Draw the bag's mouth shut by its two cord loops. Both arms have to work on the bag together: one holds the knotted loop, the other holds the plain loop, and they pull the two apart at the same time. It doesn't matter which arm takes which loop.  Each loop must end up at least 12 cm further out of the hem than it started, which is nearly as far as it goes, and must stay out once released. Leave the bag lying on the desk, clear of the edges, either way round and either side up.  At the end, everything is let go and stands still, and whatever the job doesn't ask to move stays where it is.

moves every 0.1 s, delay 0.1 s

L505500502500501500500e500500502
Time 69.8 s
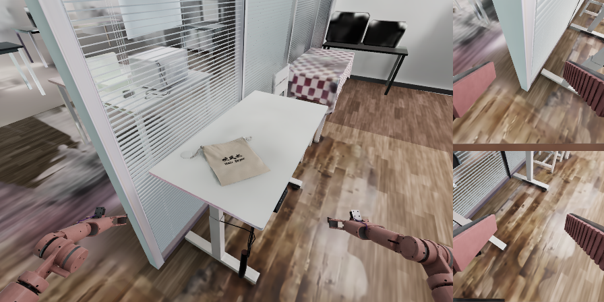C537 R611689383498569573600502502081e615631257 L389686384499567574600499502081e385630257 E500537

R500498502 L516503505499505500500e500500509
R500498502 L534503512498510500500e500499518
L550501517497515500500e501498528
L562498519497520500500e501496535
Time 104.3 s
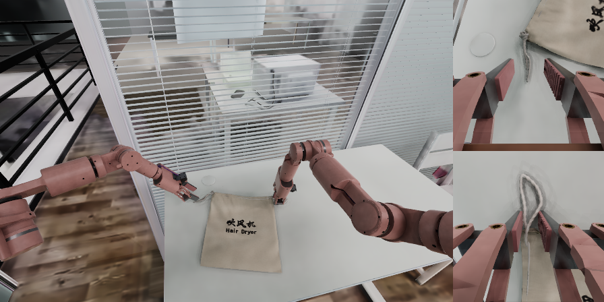C537 R552674398501596528498528404020e572586313 L471663395555579525531509405040e388587321 E500537

hold
hold
hold
L503504501500500500486
L505509502501500500486
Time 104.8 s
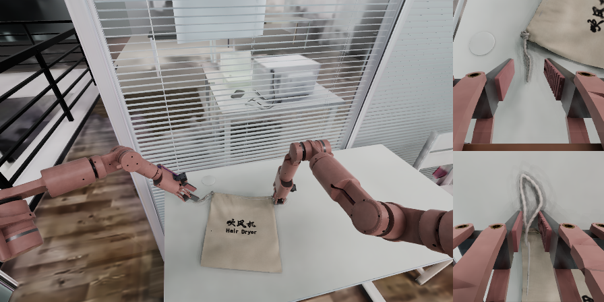C537 R552674398501596528498528404020e572585313 L471664395555579526532508406037e389588321 E500537

L503506501501500500492
L503505501
L504507502
L504506502
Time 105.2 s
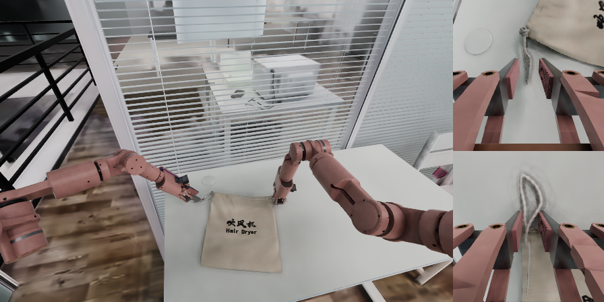C537 R552674398501596528498528404020e572585313 L472667396555579526532509406026e391588321 E500537

L504505502
L504505501
L504505501
L503504501
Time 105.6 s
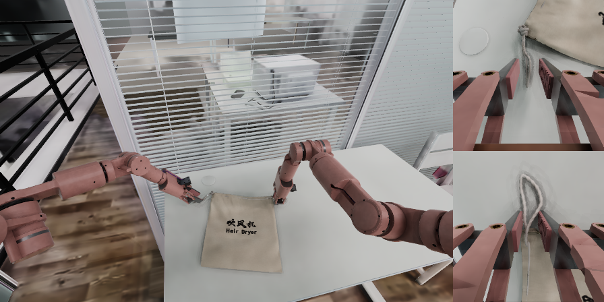C537 R552674398501596528498528404020e572585313 L474670397555579526532509406026e394588321 E500537

L503503501
L502504502501500500500
L502503502
L502503500
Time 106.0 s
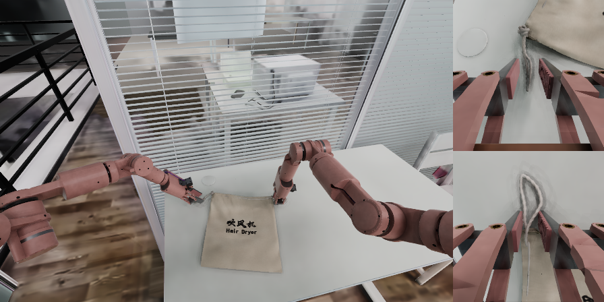C537 R552674398501596528498528404020e572585313 L475671397555579527532509406026e397588321 E500537

L503503501
L502502501
L501501501
L501502501
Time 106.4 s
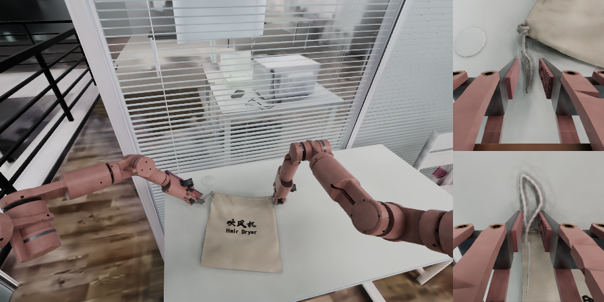C537 R552674398501596528498528404020e572585313 L475673398555579527532510406026e398588321 E500537

L502502501
L502502500
L501502500
L501502501
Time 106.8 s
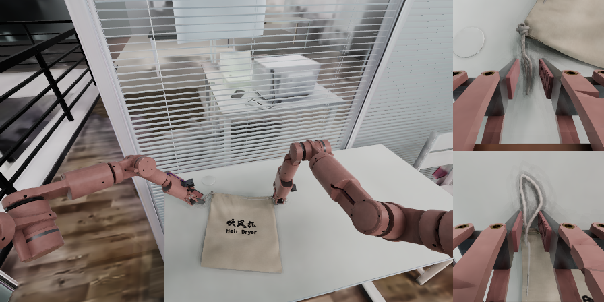C537 R552674398501596528498528404020e572585313 L476673398555579527532510406026e400588321 E500537

L502502501
hold
hold
L501501501
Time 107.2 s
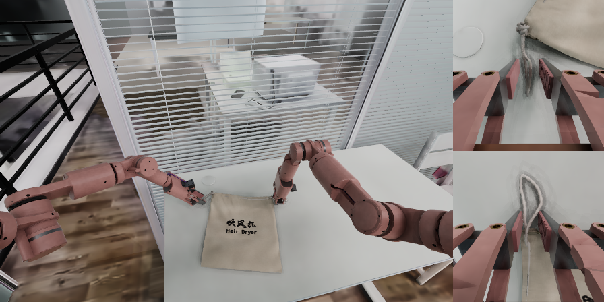C537 R552674398501596528498528404020e572585313 L476674398555579527532510406026e401588321 E500537

L501502501501500500500
L502502501
L501502501
L500501500500500500474
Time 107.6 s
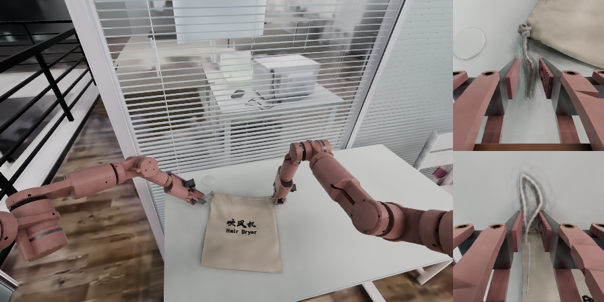C537 R552674398501596528498528404020e572585313 L477674399555579528532510406026e402588321 E500537

L500501500500500500474
L500501500500500500486
L500500500500500500489
L500501500500500501489
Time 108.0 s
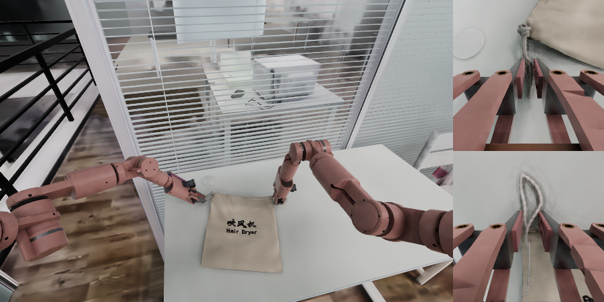C537 R552674398501596528498528404020e572585313 L477674399555579528532510406012e402588321 E500537

L500501500500500500489
hold
hold
hold
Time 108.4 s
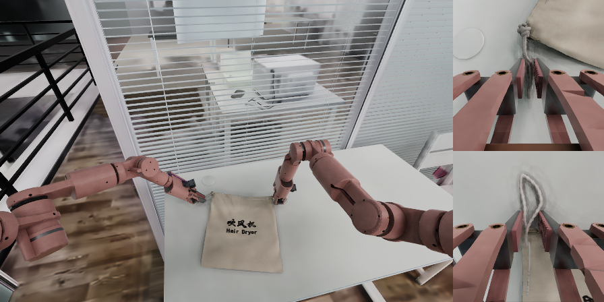C537 R552674398501596528498528404020e572585313 L477674399555579528532510406012e402587321 E500537

hold
R504498500500497500490 L499498499
R507497501500495500490 L497497499500501500490
R510497502500493500490 L496497498500502500490
R512497502500491499490 L496496497500503500490
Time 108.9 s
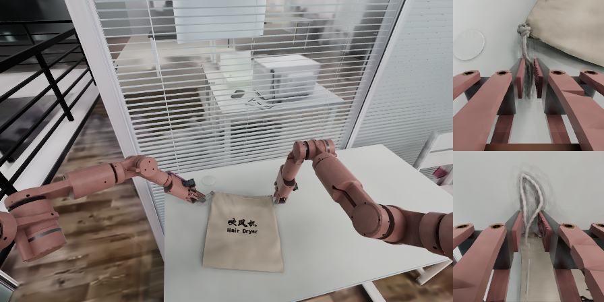C537 R554673398498596528505528404020e574587313 L477673398556579527531510406012e400588321 E500537

R510497502500493499490 L497497498
R510498502500494500490 L497497498501502501490
R513499503500492500490 L496498497501502500490
R513499503500491500490 L495500497500503500490
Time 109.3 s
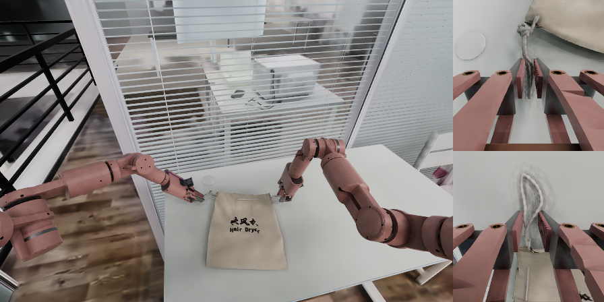C537 R558672399496596528514528405020e576590313 L475672397556579526529510405012e398588321 E500537

R514500504500492500490 L495500496500503500490
R514500504500492500490 L496500496500503500490
R514500504500492499490 L495500496500503500490
R509500502500495499490 L497500498
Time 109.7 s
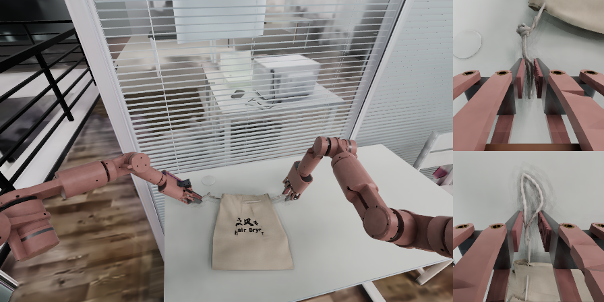C537 R563672400492596527526528408020e581591314 L474671395557579523524510404012e396588321 E500537

R509500502500496500490 L497500498500502500490
R511501504500494500490 L497500497500504500490
R512501504500494500490 L497500497500503500490
R509500503500496500490 L498500497500502500490
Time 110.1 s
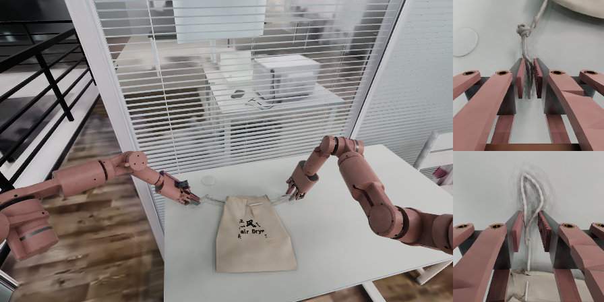C537 R567672401490596526534528410020e584591315 L472672394558579520520510403011e395588321 E500537

R508500502500496500490 L497501497500502500490
R508501502500496500490 L497501498501503500490
R508501503500496500490 L497501498
R508501503500496500490 L498501498500502500490
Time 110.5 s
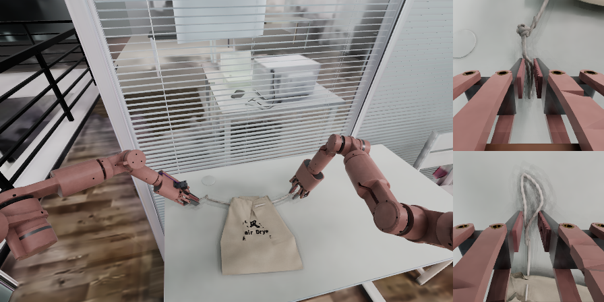C537 R571672403488596525540528413020e588590317 L471672393559579519517511402011e394587321 E500537

R507501502500497500490 L498501498
R506501502500498500490 L499500498500502500490
R505501502500498500490 L498502498
R505501502500498500490 L499501499500502500490
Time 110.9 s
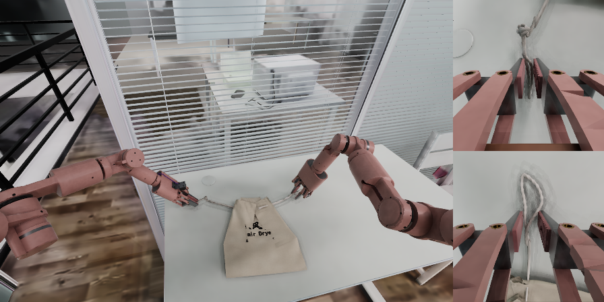C537 R573673403487596524544528415020e590589318 L470672392559579517514511402011e394587321 E500537

R505501501 L499501498
R504501501500499500490 L499500499
R503501501500498500490 L499501498500501500490
R503500501 L499501498
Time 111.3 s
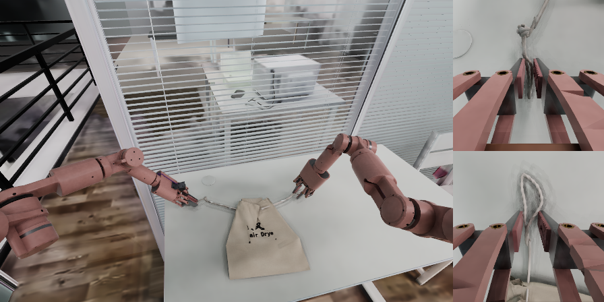C537 R575673404486596524547528416020e591589319 L470672391560579516513511401011e394587321 E500537

R502500501
R502501501500499500490 L500500500500501500490
R503501501 L499500499
R503500501 L499500499500501500490
